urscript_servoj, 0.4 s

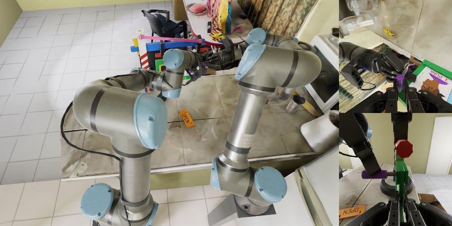R joints 68 -52 75 -55 -31 -152, 655 -174 196, -7 97 -24, 100 7 1, 9. L joints -112 -112 -103 -4 72 -228, 608 -170 254, 55 -55 -62, -7 72 -69, 14. Camera -155 49 945, 56 -3 -83, -9 -100 -3
servoj([1.1895, -0.8991, 1.3151, -0.9680, -0.5333, -2.6556]) # right
rq_move(230) # right
servoj([-1.9515, -1.9578, -1.7949, -0.0689, 1.2647, -3.9866]) # left
rq_move(215) # left

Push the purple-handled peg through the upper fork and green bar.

rq_move(255) # right
servoj([-1.9464, -1.9661, -1.7816, -0.0744, 1.2600, -3.9829]) # left
rq_move(255) # left
